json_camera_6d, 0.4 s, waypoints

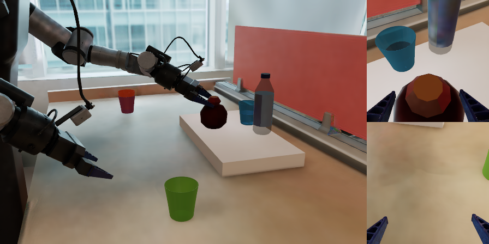R -200 109 862, 68 40 61, 54 30 -79, 103. L 110 -73 1296, 89 46 -6, -21 30 -93, 81. Camera 467, -1 -95 -31
{"right": {"position": [-0.200, 0.109, 0.862], "rotation": [0.502, -0.865, 0.013, 0.535, 0.298, -0.790], "gripper": 0.103}, "left": {"position": [0.110, -0.073, 1.296], "rotation": [0.411, -0.836, -0.363, -0.213, 0.299, -0.930], "gripper": 0.081}}

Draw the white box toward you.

{"right": {"position": [-0.200, 0.109, 0.862], "rotation": [0.502, -0.865, 0.013, 0.535, 0.298, -0.790], "gripper": 0.103}, "left": {"position": [0.075, -0.094, 1.296], "rotation": [0.411, -0.836, -0.365, -0.215, 0.300, -0.929], "gripper": 0.081}}
